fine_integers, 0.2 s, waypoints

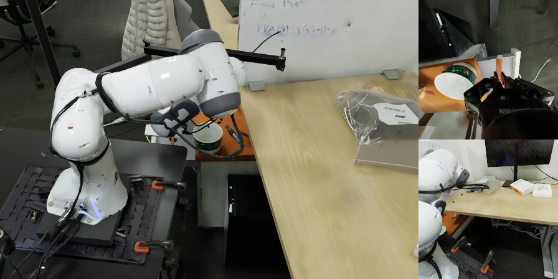R 458 -109 -166, 19 -6 -98, 5 100 -5, 15. Camera -683 -379 1001, 70 8 -71, 11 -99 0
45833,-10897,-16612,726,29417,-851,1548

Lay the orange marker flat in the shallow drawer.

47343,-11611,-16909,1055,29338,-1420,0
